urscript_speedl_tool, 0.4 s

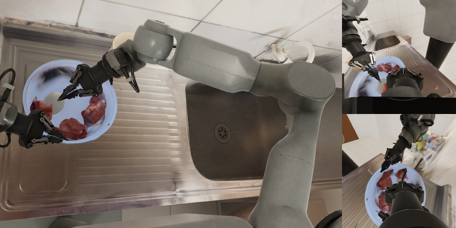R 86 811 269, -53 79 -32, -62 -11 77, 5. L 106 812 154, 82 57 -10, -22 14 -97, 5. Camera 1020, 44 85 28, 89 -46 0

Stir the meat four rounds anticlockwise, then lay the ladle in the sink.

speedl(in_tool([0.028, -0.035, 0.003, 0.25, -0.16, 0.16]), a=5) # right
rq_move(255) # right
speedl(in_tool([0.000, 0.000, 0.000, 0.00, 0.00, 0.00]), a=5) # left
rq_move(255) # left
